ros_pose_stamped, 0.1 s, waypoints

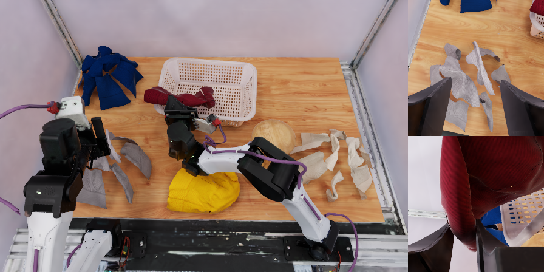R 413 135 181, 100 -5 2, 2 -12 -99, 25. L 216 327 281, 87 16 -46, 18 -98 -1, 60. Camera -170 13 951, 51 3 -86, 2 -100 -2
right_pose: {position: {x: 0.4130, y: 0.1349, z: 0.1805}, orientation: {x: -0.511, y: 0.477, z: -0.545, w: 0.463}}
right_gripper: {position: 0.0254}
left_pose: {position: {x: 0.2157, y: 0.3274, z: 0.2811}, orientation: {x: -0.851, y: -0.075, z: -0.517, w: 0.049}}
left_gripper: {position: 0.0596}

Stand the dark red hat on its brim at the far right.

right_pose: {position: {x: 0.4124, y: 0.1345, z: 0.1826}, orientation: {x: -0.511, y: 0.477, z: -0.539, w: 0.470}}
right_gripper: {position: 0.0000}
left_pose: {position: {x: 0.2157, y: 0.3275, z: 0.2809}, orientation: {x: -0.850, y: -0.075, z: -0.519, w: 0.047}}
left_gripper: {position: 0.0597}
